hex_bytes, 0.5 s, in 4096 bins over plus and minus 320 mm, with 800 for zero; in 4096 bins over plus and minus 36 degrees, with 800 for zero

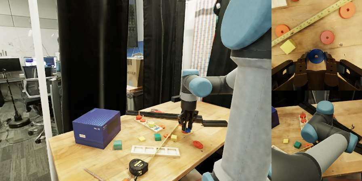R 261 389 710, 0 100 0, 88 0 48, 33. Camera 444, -1 25 97, 100 3 0

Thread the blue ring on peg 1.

8357E58047FC840801CBE
